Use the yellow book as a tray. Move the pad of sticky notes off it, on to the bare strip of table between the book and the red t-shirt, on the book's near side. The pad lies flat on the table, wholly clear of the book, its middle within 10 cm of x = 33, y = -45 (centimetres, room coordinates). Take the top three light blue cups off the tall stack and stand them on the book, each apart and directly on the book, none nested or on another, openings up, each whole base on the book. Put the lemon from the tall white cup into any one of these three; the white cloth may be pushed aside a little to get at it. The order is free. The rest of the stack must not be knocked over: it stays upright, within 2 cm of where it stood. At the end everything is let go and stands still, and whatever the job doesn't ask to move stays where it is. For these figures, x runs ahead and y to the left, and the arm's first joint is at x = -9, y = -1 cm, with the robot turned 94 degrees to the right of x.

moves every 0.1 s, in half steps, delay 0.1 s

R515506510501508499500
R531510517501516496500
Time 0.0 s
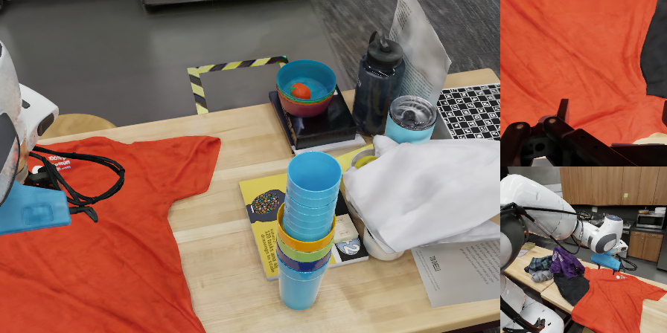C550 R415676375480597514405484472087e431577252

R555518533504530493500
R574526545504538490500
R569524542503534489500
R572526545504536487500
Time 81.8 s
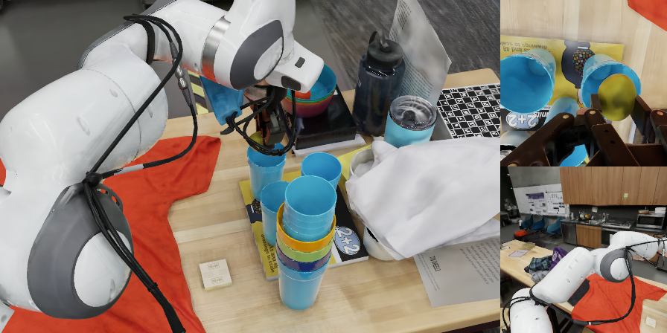C550 R505705440502600504471497596035e445627333

R503500503
R503500503
R501502504
R501502504
R501502504
R501502504
R503502503
R503502503
R503508503
R504514504
R504520504
R507524504
R507526504
R508528506
R508526506
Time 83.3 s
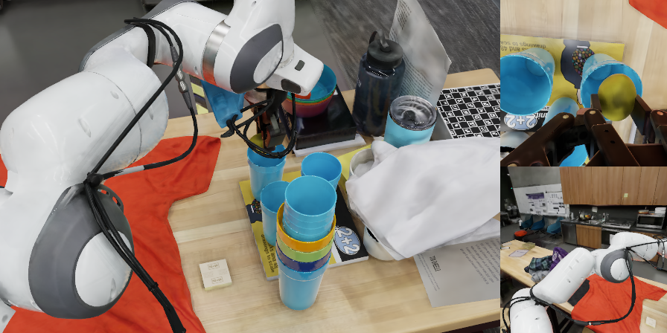C550 R505707440502600504472497596035e445628333

R510526507
R510526507
R510520507
R510520507
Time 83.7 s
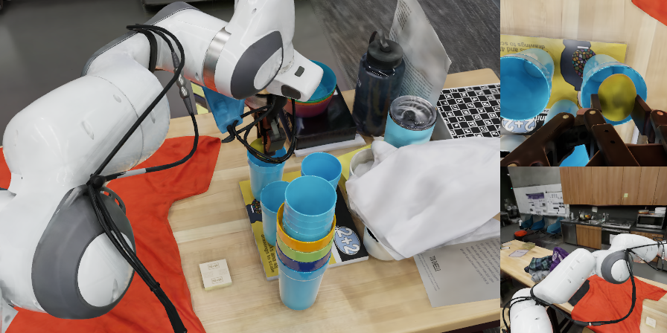C550 R506710440502600504472497596035e445629333

R508520509
R508522509
R507524507
R507520507
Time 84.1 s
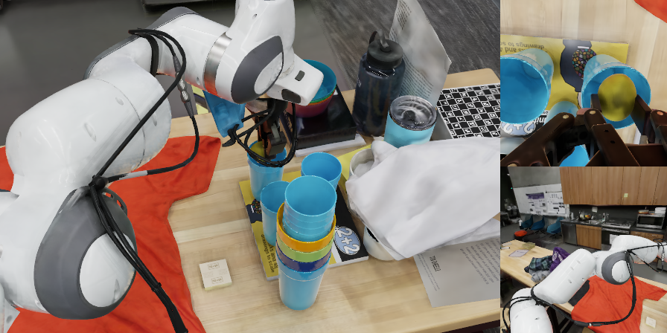C550 R506713440503600504472497596035e446630334

R506522509
R504522507
R504524507
R504526507
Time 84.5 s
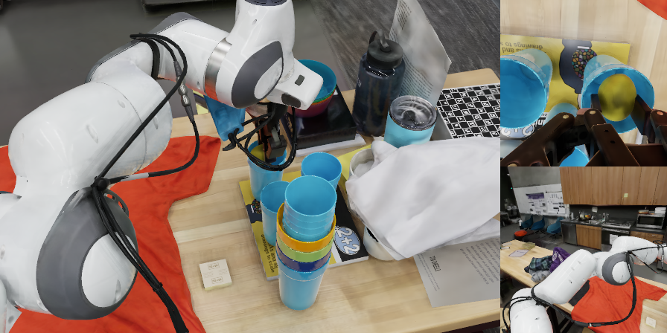C550 R506715440503600504472497596035e446631334

R503522506
R501522507
R500522506
R500522506
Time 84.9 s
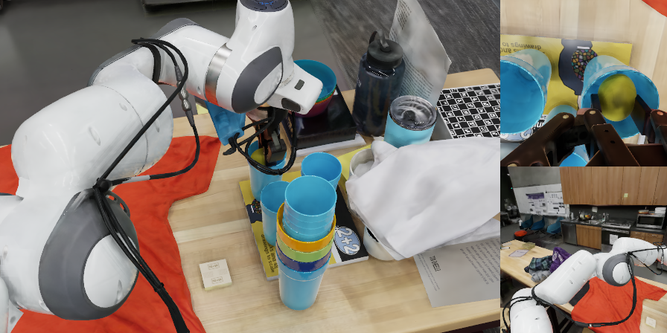C550 R506718440503600504472497596035e446632334

R499520504
R499514504
R499510504
R497508506
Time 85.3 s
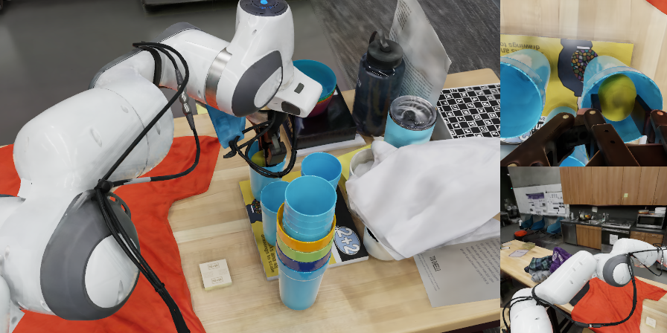C550 R507719440503600504472497596035e446633335

R497508506
R497508506
R499508504
R500506503
R504502501
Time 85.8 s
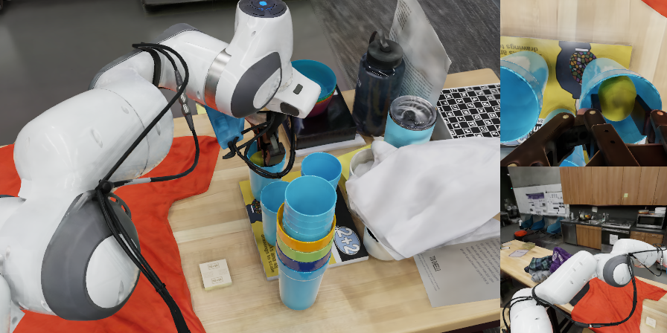C550 R506720441503600504471497596035e446633335

hold
hold
hold
hold
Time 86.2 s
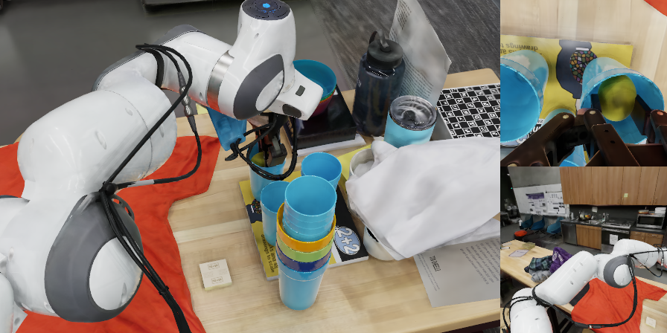C550 R506720441502600504471496596035e446634335

hold
hold
hold
R499502499499502499514
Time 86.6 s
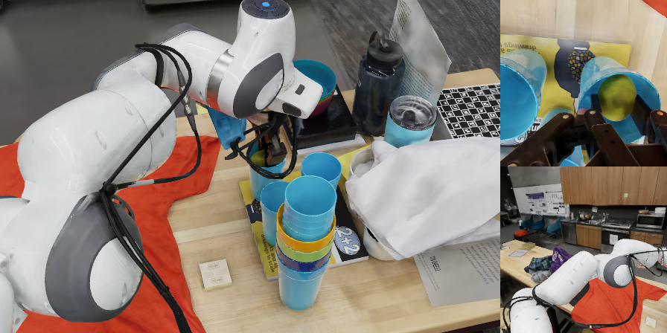C550 R506720441502600505471496596035e446634335

R500500497499502499505
R500500497499502499505
hold
hold
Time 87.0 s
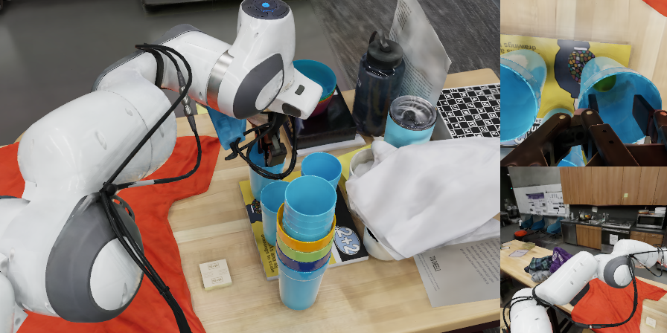C550 R506720441502600505471496596040e446634335

hold
hold
hold
R499484496
R497468494
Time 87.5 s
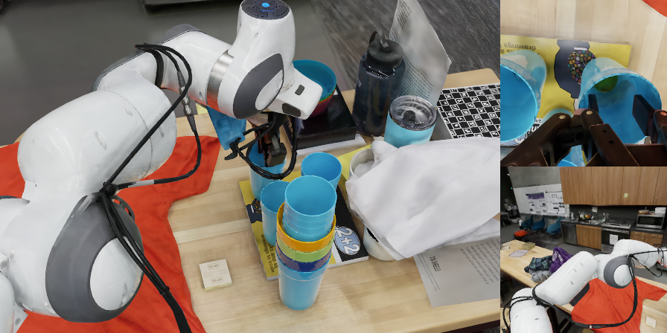C550 R506720441502600505471496596040e446634335

R496448493
R494432489
R493410484
R490396481
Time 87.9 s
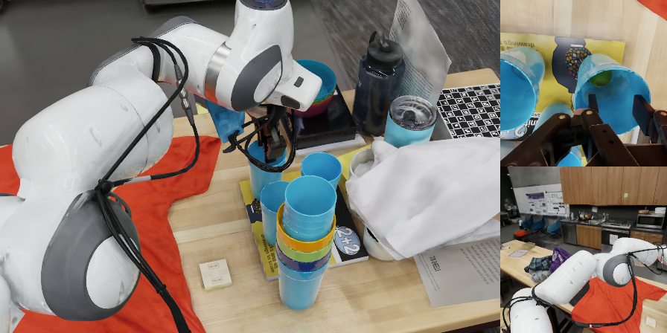C550 R506714442503600506471495596040e446631334

R478386477
R465380473
R451392470
R444406465
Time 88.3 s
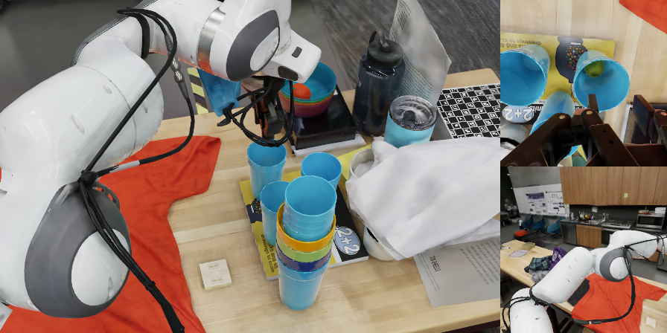C550 R503697442504600506471495596040e444625332

R447432463
R454454461496500504500
R469476463496500504500
R482490464494500503500
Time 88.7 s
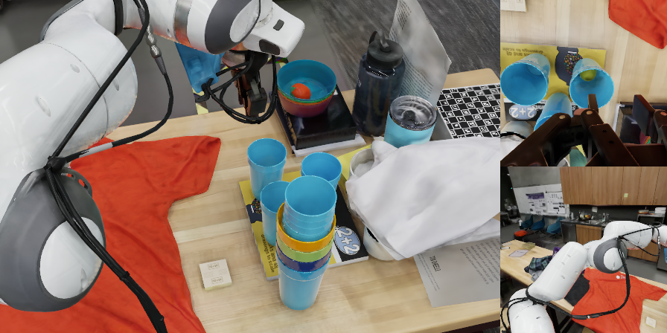C550 R497688441504600506471495596040e440618330

R492496469
R493498473
R493496476
R493494479
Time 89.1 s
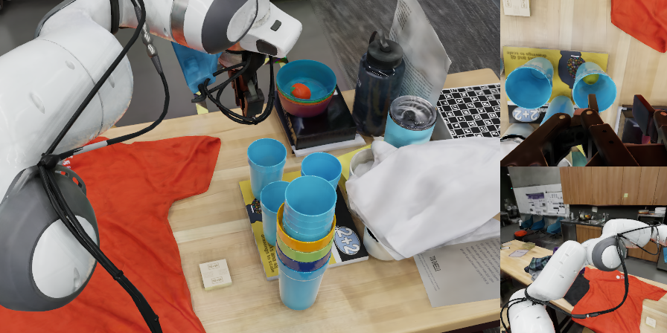C550 R496688440503600505471496596040e439616329

R493494482
R495496486
R496498490
R499502493
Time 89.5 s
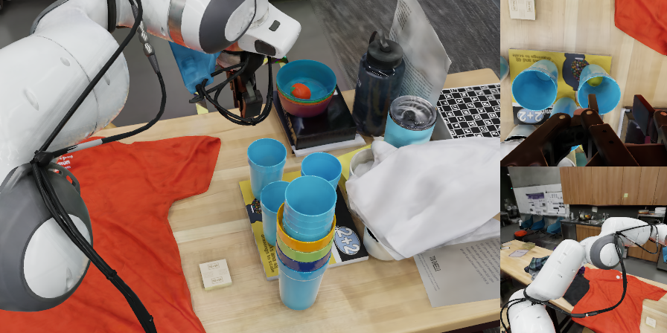C550 R496687438503600504471497596040e439614328

hold
hold
R501502504
R503500506
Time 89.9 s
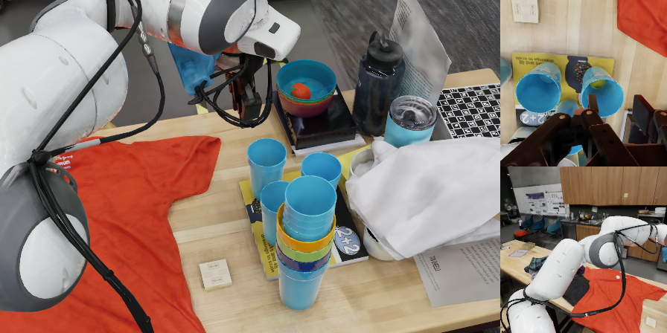C550 R495687437502600504472497596040e438613327

R503500506
R503500506
R503500506
R503500506
R503500506
R503500506
R503500506
R503500506
R504500504
R503502503
R503504503
R503504503
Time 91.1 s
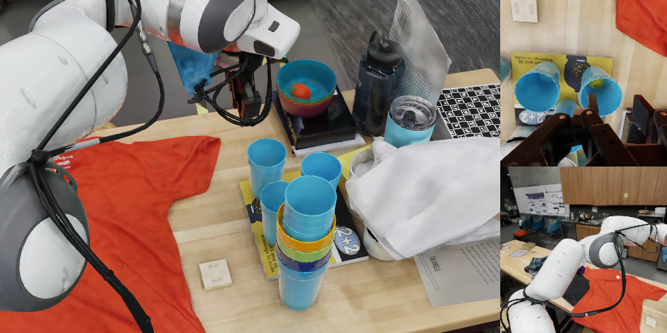C550 R495687437503600504471497596040e438613327

R503504503
R503502503
hold
hold
hold
